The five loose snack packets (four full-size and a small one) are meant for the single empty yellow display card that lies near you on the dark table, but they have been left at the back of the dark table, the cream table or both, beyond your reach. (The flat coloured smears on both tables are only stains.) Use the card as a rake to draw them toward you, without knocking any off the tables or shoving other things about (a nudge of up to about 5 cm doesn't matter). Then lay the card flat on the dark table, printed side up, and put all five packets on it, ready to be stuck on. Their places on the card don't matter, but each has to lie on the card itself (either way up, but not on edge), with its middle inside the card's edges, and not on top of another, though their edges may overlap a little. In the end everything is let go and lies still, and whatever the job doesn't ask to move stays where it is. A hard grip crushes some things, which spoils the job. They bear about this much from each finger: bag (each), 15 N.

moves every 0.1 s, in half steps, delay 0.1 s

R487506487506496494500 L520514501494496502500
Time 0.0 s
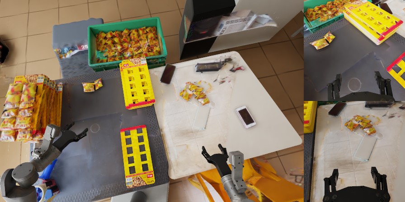C572 R568675254488560579599502514072e549664131 L409677277534557575592498460073e385664153

R474514475509492487500 L538530502488492503500
R466524462509490487500 L560534502486492503500
R463524458511488485500 L562538502484490503500
R463528456513488483500 L566538502482490503500
R476522471506494492500 L542522501490494501500
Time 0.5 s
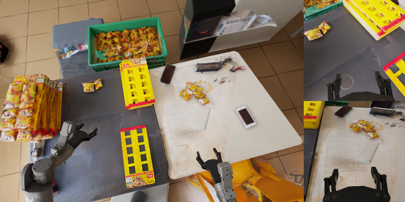C572 R561677247488552584597487522072e542664119 L419686277525567570595497469073e393667158

R474522470506494492500 L544524501488494501500
R470516466513490485500 L546538503482490505500
R461528456511490485500 L558554499477488511500e470482560
R476522471506494492500 L544544495483492509500e485488547
R472520472506492492500e499476456 L548542497482492507500e519498543
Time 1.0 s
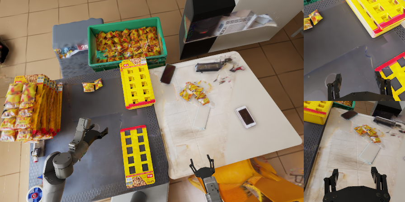C572 R554682240487545588593474527072e535659106 L430693277519574564597495477073e392666166

R468518466511490485500e501466446 L550542503484490507500
R459530454509488485500 L564542504484490505500
R474522470506492492500 L544526501488494503500
R476522471506494492500 L542524501488494503500
R470520466511490485500 L546536503486490505500e552498533
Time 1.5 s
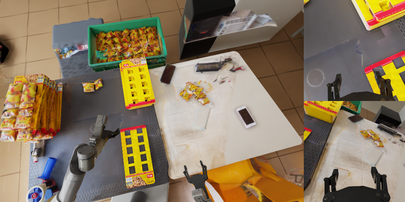C572 R547685233484538591587461531072e534653096 L441703277510583555599498486073e402667174

R459528456511488485500e507462457 L566542500482490503500e562496536
R476522471506494492500e516472471 L538526502490494503500
R470526464505490490500 L534520504492494500500
R459524456515486481500 L534528502488492503500
R463528458509490485500 L538522502490494501500e514486533
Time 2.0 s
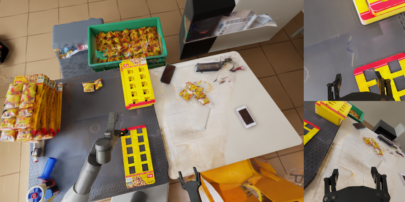C572 R539689225480530594577446533072e534647089 L452711277503589546600500494073e413666181

R461528458509490487500 L518508503e482488529
R455526453517486481500e505476480 L494500504
R463528458511490485500e511480483 L496500502
R468526462507490488500 Le477492515
R468520466509490487500 Le471490518
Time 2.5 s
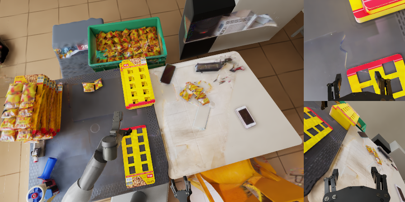C572 R529694215475521594564431533072e534642084 L456713277503590543600499496073e413664185

R472520468507492490500 L492498504
R476516473508494492500
R485512483504496496500
R489512485502496498500e512494497 Le471488518
R489508487504496496500e514494497 Le469486520
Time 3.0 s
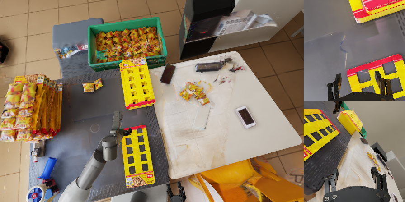C572 R524697209471517594556423531072e533640083 L456713277503590543600499496073e410663187

R487510485502496496500 L494500502
R489508489502498496500
R491508489502498496500
R489506489504498498500 Le479490513
R489506489504496498500 Le477488515
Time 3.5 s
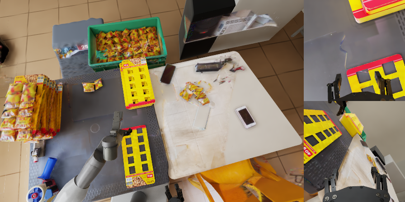C572 R521699206469515594552420530072e534640082 L456713277503590543600499496073e407662188

R494506492 L494498502
R500504498
hold
hold
hold
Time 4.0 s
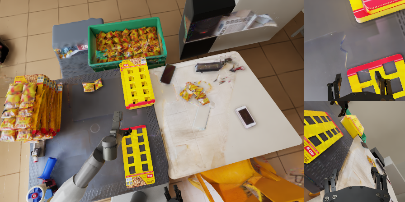C572 R520700205467514593551419530072e534640083 L455713277502590543600500496073e405661190

hold
hold
hold
R491506489504496494460 L517508513500492500500
R485514477509492487460 L532516526500482500500
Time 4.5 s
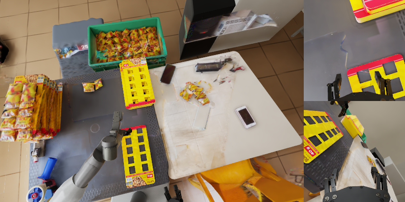C572 R520700205467514593550418530066e534640083 L456713278501590543600500497073e406660191

R478526465511490485470 L548526533498478500500
R476530461515488483489 L550530537498474500500
R478526467513488485500 L546524531500478500500
R476530463513486483500 L529530516500488500500
R469536454519482477500 L514542507
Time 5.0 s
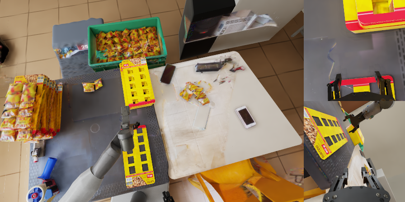C572 R514705196459507591534409523029e536641084 L466719286493590543599499517073e420657197

R467546454521482475500 L504538500
R468548460521482477500 L502524496
R466554468519482477500 L505510480
R466560472519482475500 L508506463e485510487
R481536487511488485500 L506506472e484504495
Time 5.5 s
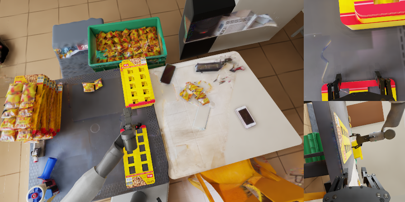C572 R505717185445501583509401508029e541647090 L468724284493590542598499518073e422657197

R488528495508492492500e518520527 L504504468
R486534493511490487500 L509502449
R488526495508492492500 L512504439
R498508502 L513504443
L504484470
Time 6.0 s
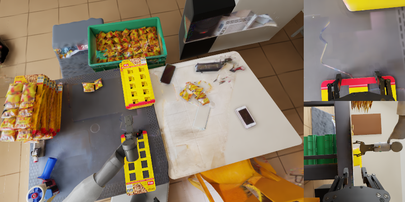C572 R502724183439500579500400500029e544652097 L470724274492590543598500518073e417661191

L498464494
L478448505508506494500
L466440504513510487500
L462454498511510489500
Re514498501 L462454496511512489500
